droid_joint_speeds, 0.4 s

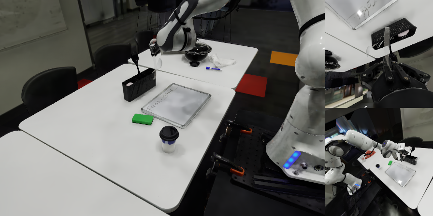R joints -36 43 8 -104 5 188 0, 705 -383 252, 62 -27 -74, 56 81 18, 14. Camera 182 573 663, 36 -73 -59, -90 -44 -1

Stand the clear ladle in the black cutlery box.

[-0.02, 0.15, 0.10, 0.22, -0.39, 0.04, -0.36, 1.00]
